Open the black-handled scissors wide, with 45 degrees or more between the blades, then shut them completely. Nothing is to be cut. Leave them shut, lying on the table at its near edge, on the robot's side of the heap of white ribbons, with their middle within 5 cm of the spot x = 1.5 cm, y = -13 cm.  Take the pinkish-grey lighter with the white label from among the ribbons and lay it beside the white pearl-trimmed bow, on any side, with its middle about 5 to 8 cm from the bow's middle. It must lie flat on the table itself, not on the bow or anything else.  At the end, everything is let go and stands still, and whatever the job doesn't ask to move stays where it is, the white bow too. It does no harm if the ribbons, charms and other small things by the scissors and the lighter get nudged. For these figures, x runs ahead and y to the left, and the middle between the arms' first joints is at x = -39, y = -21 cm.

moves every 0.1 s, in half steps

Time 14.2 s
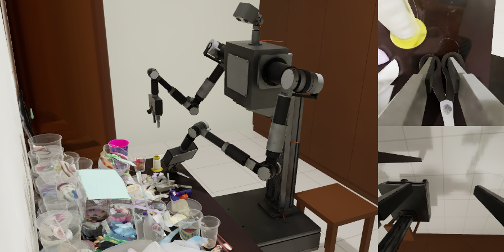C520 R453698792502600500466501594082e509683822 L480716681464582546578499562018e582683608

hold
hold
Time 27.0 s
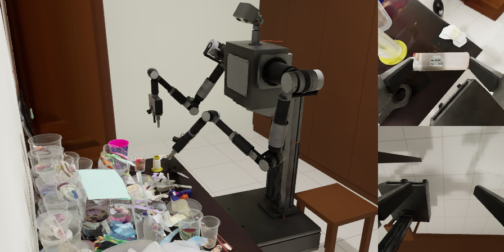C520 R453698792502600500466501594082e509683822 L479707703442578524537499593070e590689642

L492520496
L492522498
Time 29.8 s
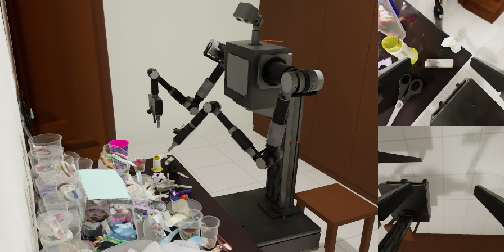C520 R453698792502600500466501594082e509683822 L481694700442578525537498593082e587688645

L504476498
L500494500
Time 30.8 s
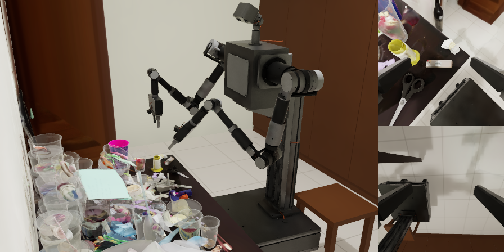C520 R453698792502600500466501594082e509683822 L481692700442577525537498593082e586688645

hold
hold
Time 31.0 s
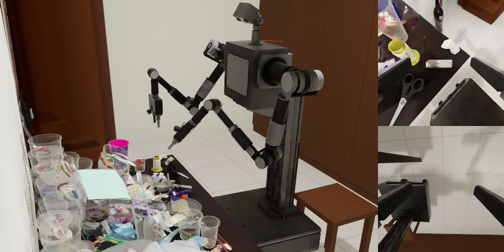C520 R453698792502600500466501594082e509683822 L481692700442577525537498593082e586688645

hold
hold
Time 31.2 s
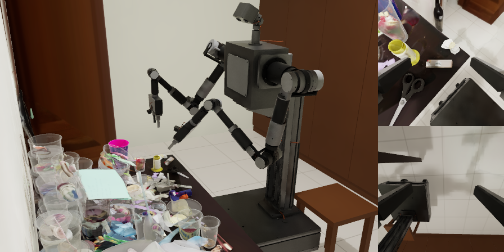C520 R453698792502600500466501594082e509683822 L481692700442577525537498593082e586688645

done
